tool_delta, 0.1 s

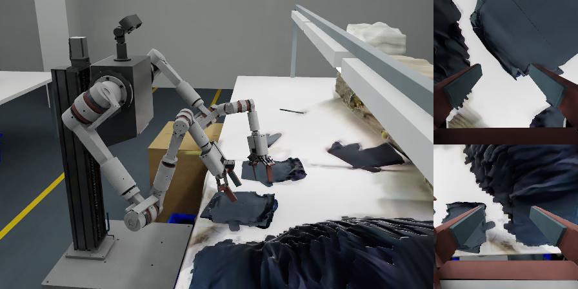R 68 653 1314, 52 85 3, -22 17 -96, 77. L 195 754 1633, 18 95 -25, -52 31 80, 77. Camera 872, 0 34 94, 100 0 0

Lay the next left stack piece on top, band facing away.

R500500500500500500501 L501501503500500500501
